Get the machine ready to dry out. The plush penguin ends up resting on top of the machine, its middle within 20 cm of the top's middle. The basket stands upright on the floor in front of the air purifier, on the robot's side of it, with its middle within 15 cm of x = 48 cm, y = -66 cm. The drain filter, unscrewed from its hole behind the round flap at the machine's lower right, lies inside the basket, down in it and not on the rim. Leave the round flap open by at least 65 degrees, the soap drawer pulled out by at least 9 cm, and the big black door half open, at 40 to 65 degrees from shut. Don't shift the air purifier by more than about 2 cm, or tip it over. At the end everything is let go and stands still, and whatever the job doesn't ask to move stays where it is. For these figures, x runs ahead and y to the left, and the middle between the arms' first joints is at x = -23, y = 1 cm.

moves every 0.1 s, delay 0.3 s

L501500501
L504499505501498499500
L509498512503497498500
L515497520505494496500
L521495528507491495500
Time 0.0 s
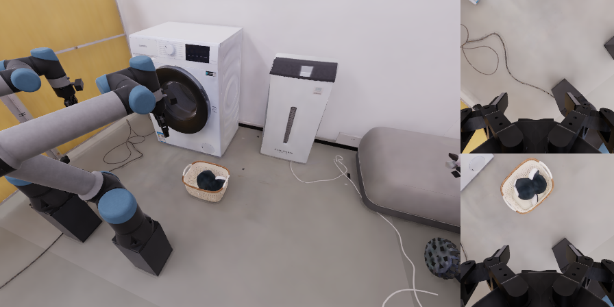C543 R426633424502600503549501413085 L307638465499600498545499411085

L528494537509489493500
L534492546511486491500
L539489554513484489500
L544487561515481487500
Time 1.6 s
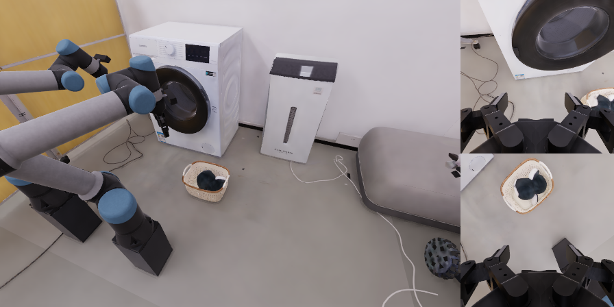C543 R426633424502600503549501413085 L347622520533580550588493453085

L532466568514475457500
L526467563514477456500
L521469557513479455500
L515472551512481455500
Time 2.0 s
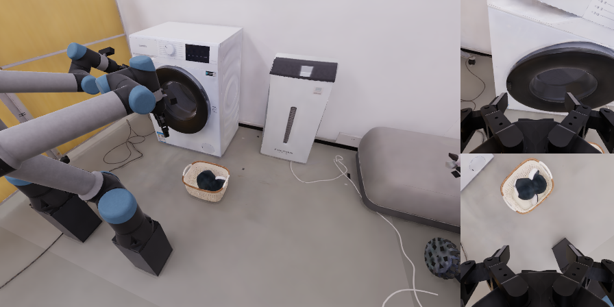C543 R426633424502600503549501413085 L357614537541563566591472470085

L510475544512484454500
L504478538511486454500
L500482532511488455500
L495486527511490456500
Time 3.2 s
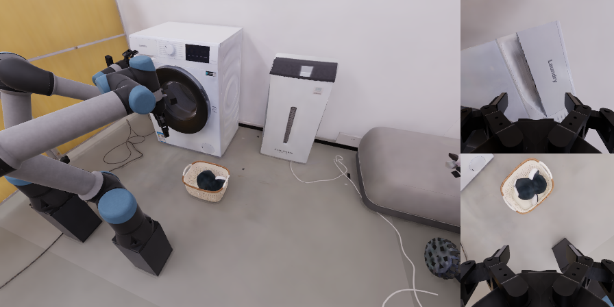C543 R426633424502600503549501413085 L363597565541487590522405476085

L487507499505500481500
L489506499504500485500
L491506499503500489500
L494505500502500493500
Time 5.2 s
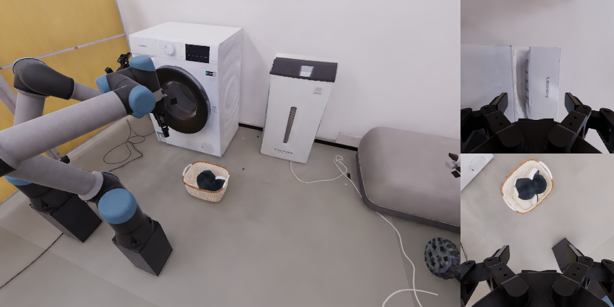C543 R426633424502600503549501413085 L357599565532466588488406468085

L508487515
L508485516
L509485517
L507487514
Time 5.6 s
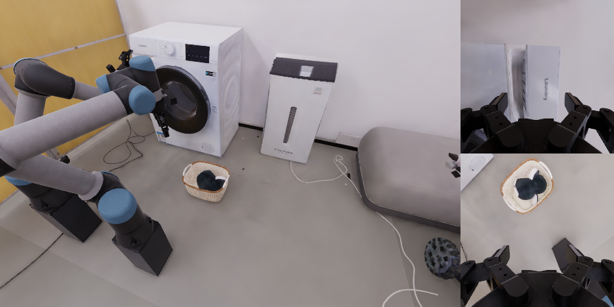C543 R426633424502600503549501413085 L359596569532466588488406468085

L508487515
L508487515
L508487517
L507489514
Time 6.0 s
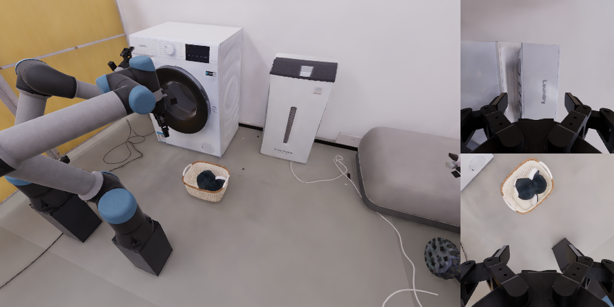C543 R426633424502600503549501413085 L360593573532466588488406468085

L507490516
L507491517
L507493516
L505490512
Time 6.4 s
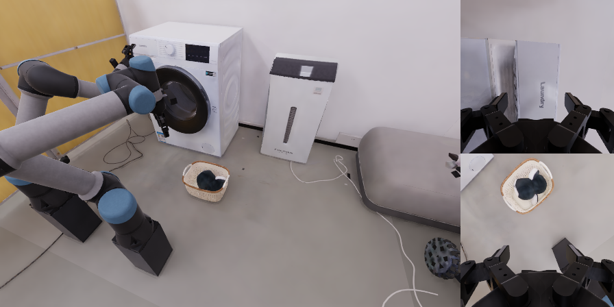C543 R426633424502600503549501413085 L362590576532466588488406468085

L504487507
L502487504
L501488502
L501489500
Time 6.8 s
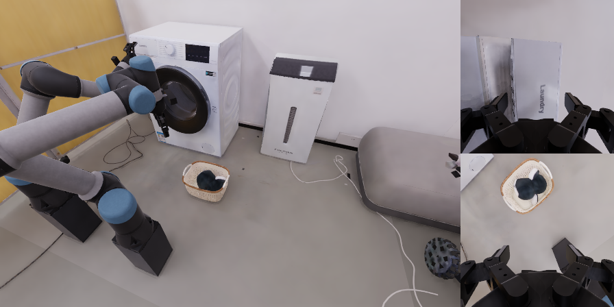C543 R426633424502600503549501413085 L364588580532466588488406468085

L500489499
L499490497
L498491495
L496492489
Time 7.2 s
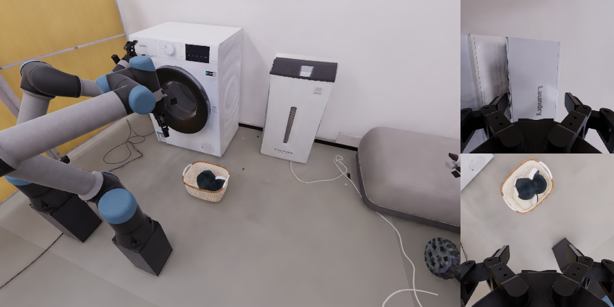C543 R426633424502600503549501413085 L364587581533466588489406468085

L495493484
L493493479
L492493476
L492493476
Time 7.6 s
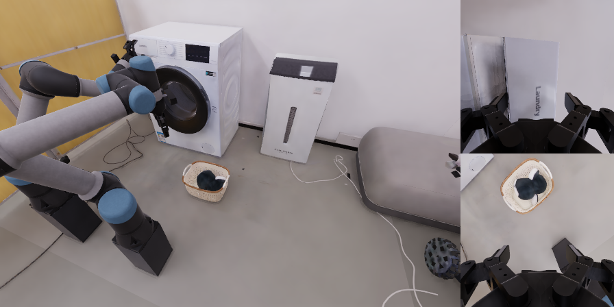C543 R426633424502600503549501413085 L364586581533466588489406468085

L492493475
L492493475
L491493474
L491493474
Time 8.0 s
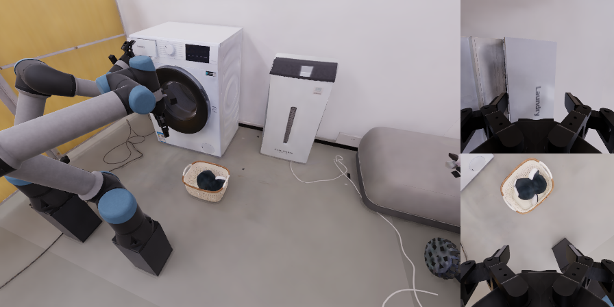C543 R426633424502600503549501413085 L362586577533467588489406469085

L492493475
L492493475
L492493474
L491493474
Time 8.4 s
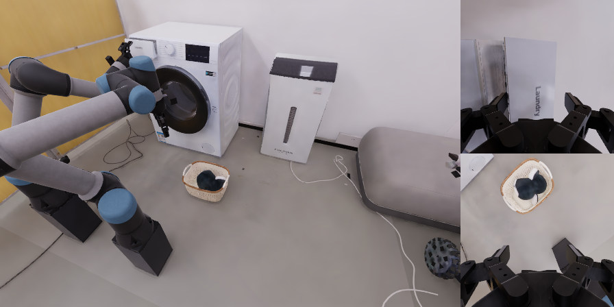C543 R426633424502600503549501413085 L360586571533467588489406469085

L491493473
L492493475
L492493474
L492493474
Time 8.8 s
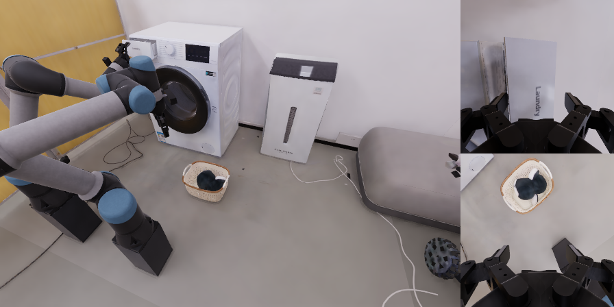C543 R426633424502600503549501413085 L358586566533467588489406469085

L492493473
L491493473
L492493475
L494499480
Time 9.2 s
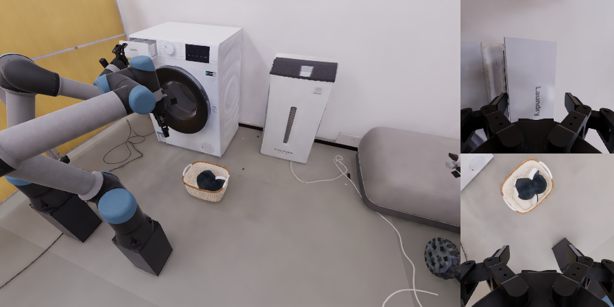C543 R426633424502600503549501413085 L356586560532467589489406469085

L496504485
L498507490
L498509492
L499510493
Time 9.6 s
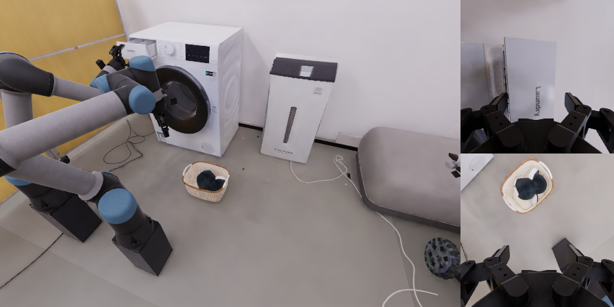C543 R426633424502600503549501413085 L355586555532467588489406468085

L498509491
L498507489
L498505487
L498503487
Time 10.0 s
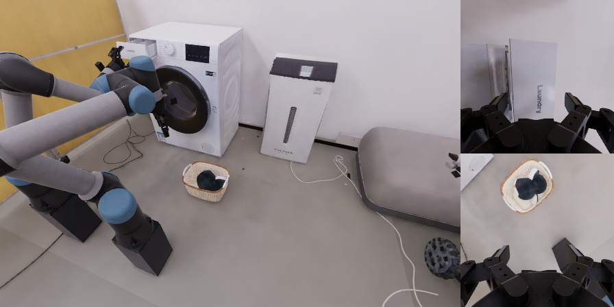C543 R426633424502600503549501413085 L354588553532466588488406468085

L497501486
L497500487
L497499488
L498499489
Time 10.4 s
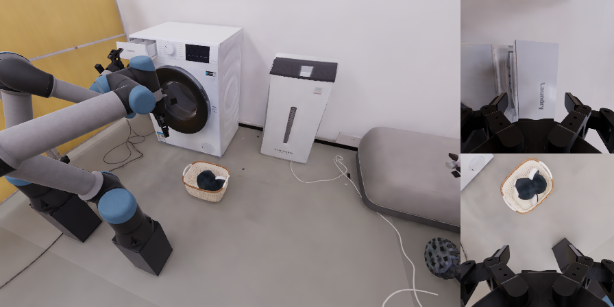C543 R426633424502600503549501413085 L353590551532466588488406468085

L498498490
L498498490
L498498491
L499498491
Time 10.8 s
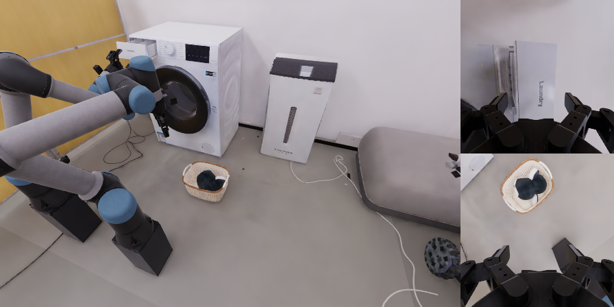C543 R426633424502600503549501413085 L352590549532466588488406468085

L499498492
L499498493
L499498493
L499498493
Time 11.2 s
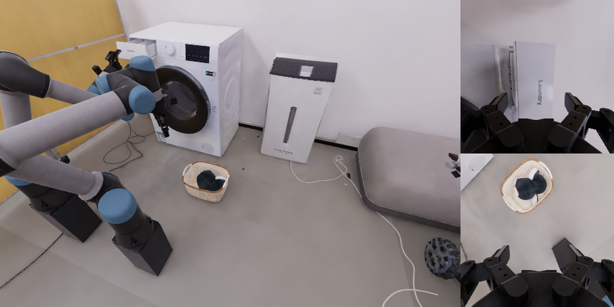C543 R426633424502600503549501413085 L352591547532466588488406468085

L499498493
L499498493
L499498493
L499498494
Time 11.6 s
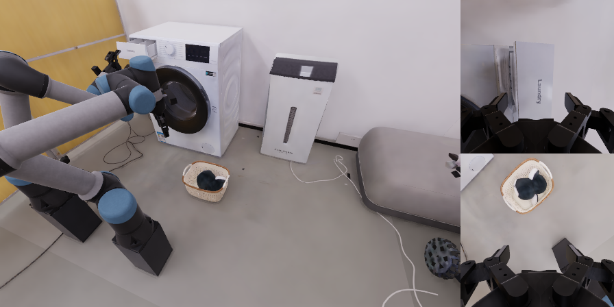C543 R426633424502600503549501413085 L351591546532466588488406468085

L499498494
L499498494
L500498494
L500498495
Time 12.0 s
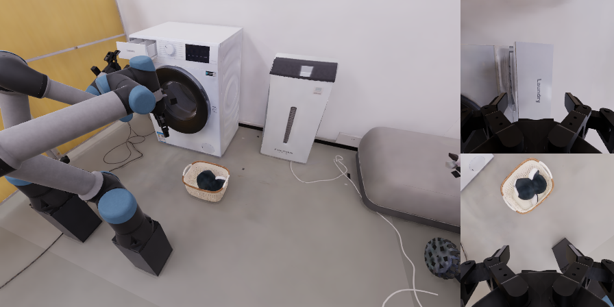C543 R426633424502600503549501413085 L351591545532466588488406468085

L500498495
L500498496
L500498497
L500498497
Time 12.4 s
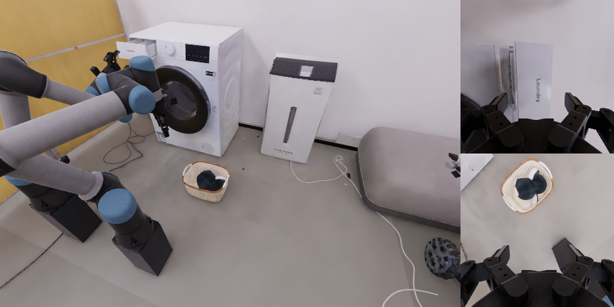C543 R426633424502600503549501413085 L351591545532466588488406468085

L500498498
L500499499
hold
hold
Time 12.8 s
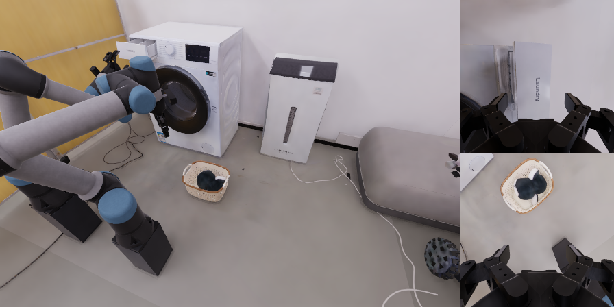C543 R426633424502600503549501413085 L351591544532466588488406468085

hold
L492502501499500501500
L470506500498500502500
L439512497496502504500
L406521488493503506500
L380530476490505507500
L401527477491504505500
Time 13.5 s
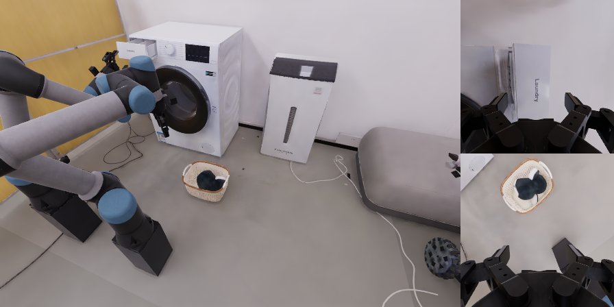C543 R426633424502600503549501413085 L348591543533466588489406468085

L396533464489505504500
L400536453488505503500
L406537447487505502500
L424533451489504501500
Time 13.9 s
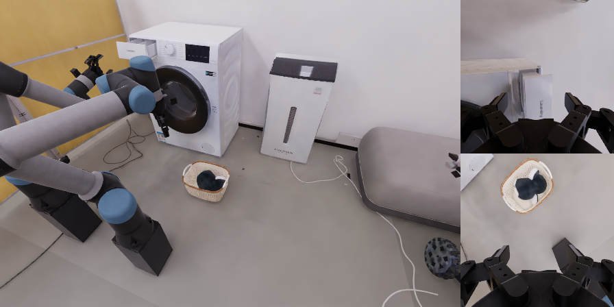C543 R426633424502600503549501413085 L324596540537473589493404474085

L448524464492502500500
L469515477494501500500
L483508488497500500500
L492504495
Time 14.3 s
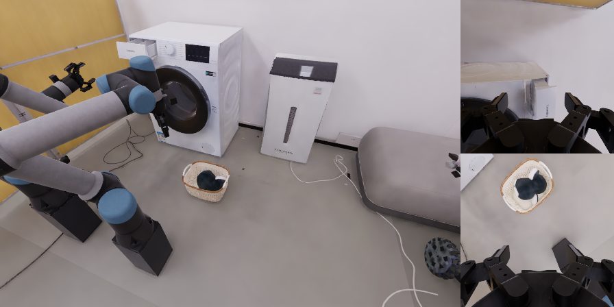C543 R426633424502600503549501413085 L302604529542483589494402483085

L496502498
L497502500
L498501500
hold
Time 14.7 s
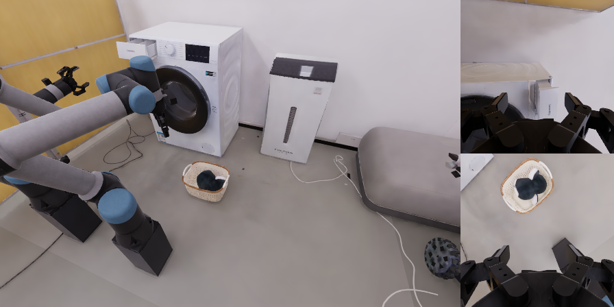C543 R426633424502600503549501413085 L297607525542485590494401487085

hold
hold
hold
R502501502
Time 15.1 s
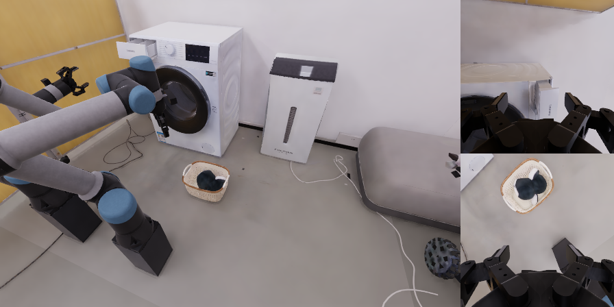C543 R426633424502600503549501413085 L296607525542486590494401487085

R509505507
R519510515500500498500
R531518525500500496500
R543527535500501495500
R554537544500501493500
R563548551499501492500
R570560557499501491500
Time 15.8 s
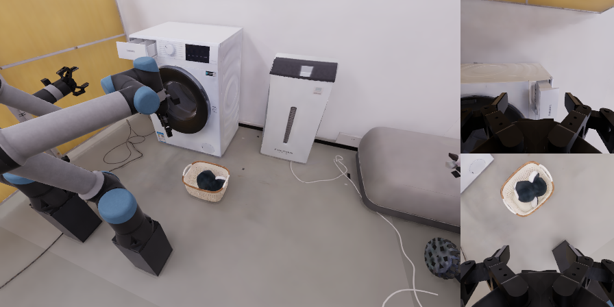C543 R430635427504600503549500413085 L296607525542486590494401487085

R575571560499501490500
R577583562499502489500
R559567547500502491500
R557575546500502491500
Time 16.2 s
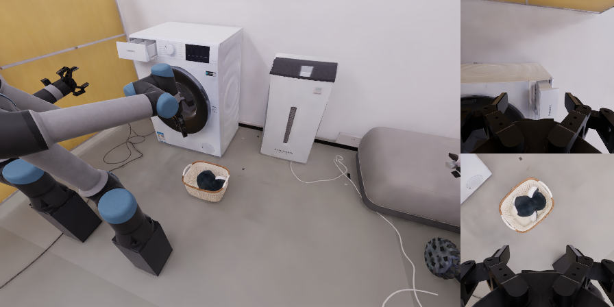C543 R445645439510599502548497412085 L296607525542486590494401487085

R555584544500502490500
R557597544500502489500
R557610542500502488500
R542588531500502491500
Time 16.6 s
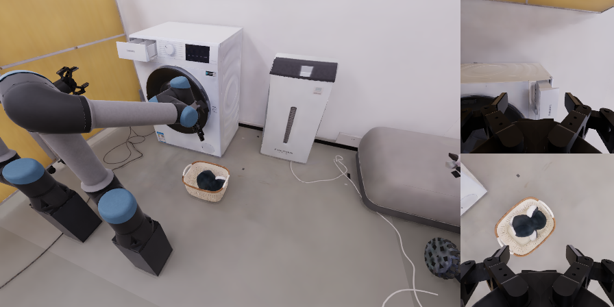C543 R461662452518598502546493411085 L296607525542486590494401487085

R537593526500502491500
R532596520500502491500
R529604516500503490500
R525610511500503489500
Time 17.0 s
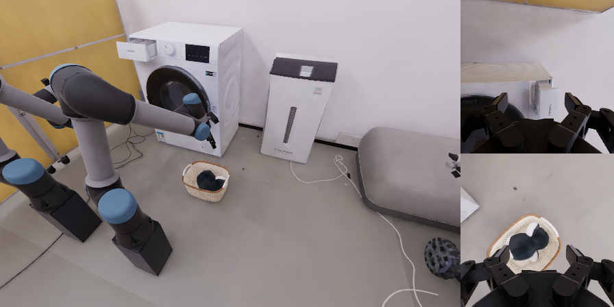C543 R475685462527596501543489411085 L296607525542486590494401487085

R519609505500503489500
R513604499500503490500
R507595494500503491500
R503584491500502492500
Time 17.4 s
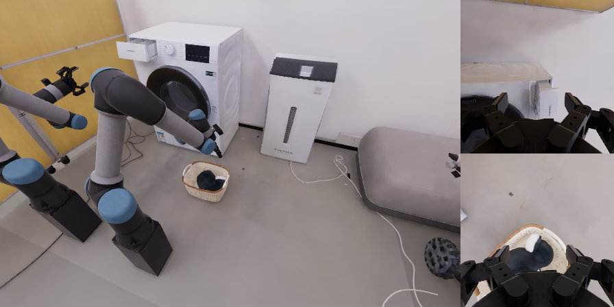C543 R482706466534594501541486410085 L296607525542486590494401487085

R500571490501502493500
R498556490501501494500
R497540492500501496500
R497526494
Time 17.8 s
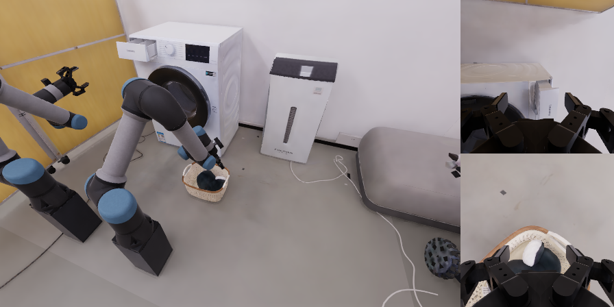C543 R486732466542591500537483409085 L296607525542486590494401487085

R497515496
R498509498
R498505499
R499503500
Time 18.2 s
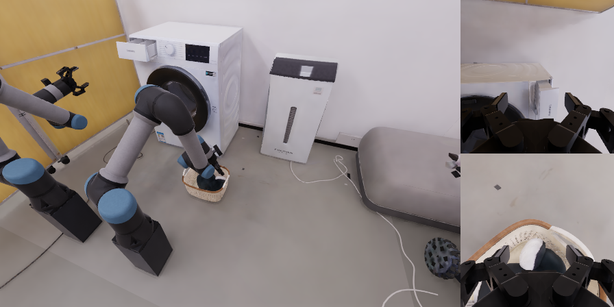C543 R485743464546589500536482408085 L296607525542486590494401487085

R499502500
hold
hold
hold
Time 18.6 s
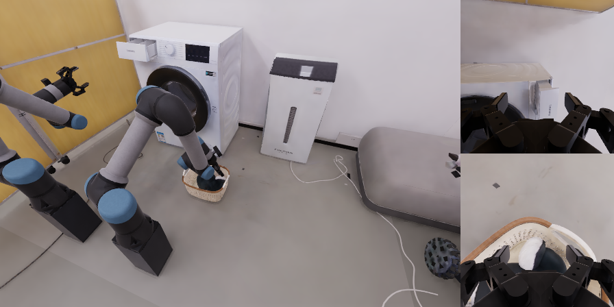C543 R485744463546589500535481408085 L296607525542486590494401487085

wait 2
R501505500501500500477
R501511500501500500477
R502517500501500500477
R502519499
